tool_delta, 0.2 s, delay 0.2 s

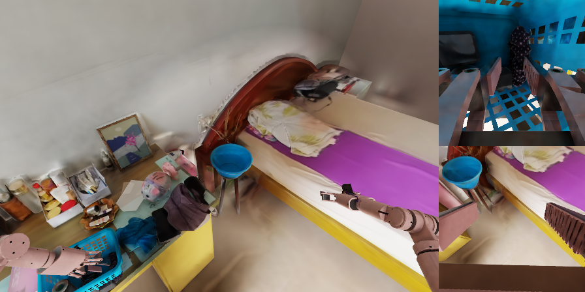R 455 726 522, -1 68 73, 100 0 0, 81. L -427 803 276, 37 90 22, 78 -43 46, 31. Base. Camera 869, -1 66 75, 100 1 0

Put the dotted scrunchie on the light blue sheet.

R500500500500500500500 L509517505501501500506 B500500500
